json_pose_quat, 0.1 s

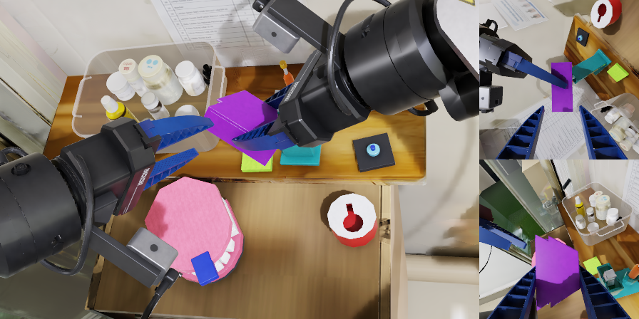R 448 -15 190, -2 85 -53, 91 -21 -37, 51. L 411 38 233, 66 -52 -54, -21 56 -80, 50. Camera 151 -195 717, 42 31 -85, 14 -95 -28
{"right": {"position": [0.448, -0.015, 0.190], "rotation": [0.413, -0.736, -0.472, -0.254], "gripper": 0.051}, "left": {"position": [0.411, 0.038, 0.233], "rotation": [0.275, -0.256, 0.839, -0.393], "gripper": 0.050}}

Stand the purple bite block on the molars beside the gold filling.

{"right": {"position": [0.453, -0.013, 0.198], "rotation": [0.419, -0.738, -0.462, -0.258], "gripper": 0.009}, "left": {"position": [0.407, 0.032, 0.234], "rotation": [0.277, -0.245, 0.844, -0.388]}}
